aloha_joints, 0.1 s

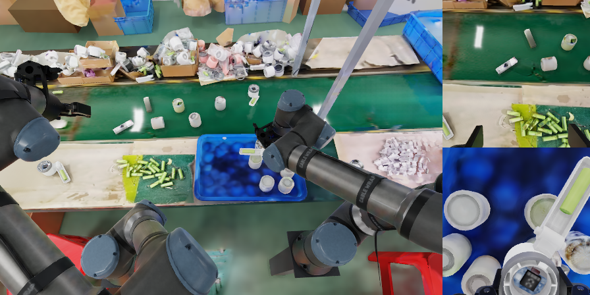R joints -54 -80 -129 -60 90 -76, 377 -245 130, 0 0 -100, 93 36 0, 56. L joints -44 -52 -110 -86 70 41, 370 413 426, 48 1 -88, 2 -100 0, 87. Camera -98 -22 975, 51 -1 -86, -5 -100 -2
[-0.765, -0.913, -1.928, -1.498, 1.227, 0.719, 1.00, -0.951, -1.397, -2.258, -1.054, 1.570, -1.328, 0.64]

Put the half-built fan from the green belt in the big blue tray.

[-0.765, -0.913, -1.928, -1.498, 1.227, 0.719, 1.00, -0.873, -1.291, -2.366, -1.057, 1.563, -1.496, 0.44]
